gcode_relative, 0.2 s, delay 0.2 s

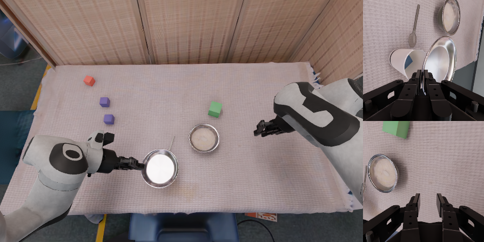R 508 -366 148, 0 35 -94, 4 -93 -35, 28. L 371 86 141, 1 -70 -71, 2 -71 70, 5. Camera 245 -70 858, 39 1 -92, 3 -100 0

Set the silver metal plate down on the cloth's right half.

T1 G91 G1 X0.9 Y-3.6 Z-0.1 A0.1 B0.2 C-0.2 S28.3
T2 G91 G1 X-0.4 Y-19.3 Z-0.4 A0.0 B0.0 C0.0 S0.2
